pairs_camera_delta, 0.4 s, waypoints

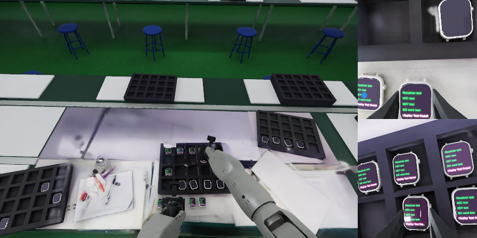R 152 215 1024, -7 28 96, 97 23 0, 29. L -28 414 876, -5 26 96, 100 5 4, 37. Base. Camera 976, 1 -62 -78

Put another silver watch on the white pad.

R: position x=+2 y=+2 z=+1 rotation rx=-0.2 ry=+0.2 rz=+0.0 grip=+2 | L: position x=-1 y=-2 z=+2 rotation rx=+0.4 ry=+0.0 rz=-0.1 grip=-11 | base forward=+0 left=+0 turn_left=+0.0
